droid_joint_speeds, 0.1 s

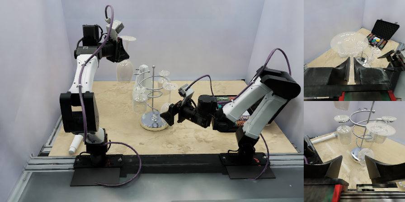R joints 81 71 15 56 36 -5, 150 9 164, 70 72 -1, 71 -70 7, 81. L joints 1 51 67 -28 46 10, 265 193 375, 70 -70 -15, -71 -70 -4, 12. Camera -726 118 761, 85 -3 -53, -3 -100 1

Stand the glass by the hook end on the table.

[-0.57, -0.49, -0.16, -0.33, -0.93, 0.05, 0.07, -1.07, -0.06, 0.24, -0.20, -1.23, -0.19, 1.00]
